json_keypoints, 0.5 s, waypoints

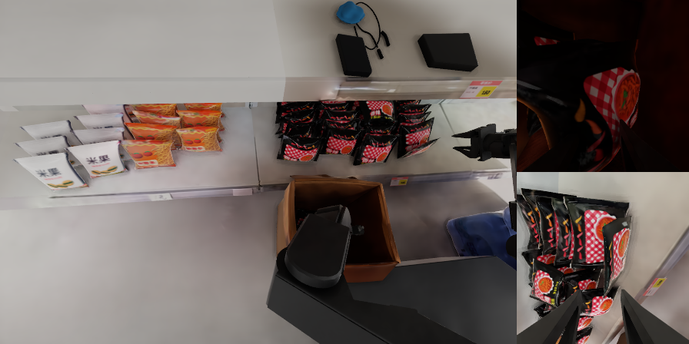R 556 -201 185, 51 15 -85, -81 -26 -53, 40. L 303 289 43, -10 -1 -100, -99 10 10, 33. Camera 245 573 820, 35 -13 -93, -10 -99 10
{"right": {"points": [495.3, -219.1, 286.6, 580.1, -193.2, 200.4, 532.0, -208.5, 169.0]}, "left": {"points": [314.6, 289.5, 162.4, 276.4, 291.2, 45.6, 329.0, 286.0, 40.4]}}

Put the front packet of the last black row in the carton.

{"right": {"points": [495.4, -219.1, 286.6, 580.3, -192.9, 200.7, 532.1, -208.3, 169.1]}, "left": {"points": [310.2, 289.7, 146.9, 271.4, 292.8, 30.8, 319.5, 287.8, 24.9]}}
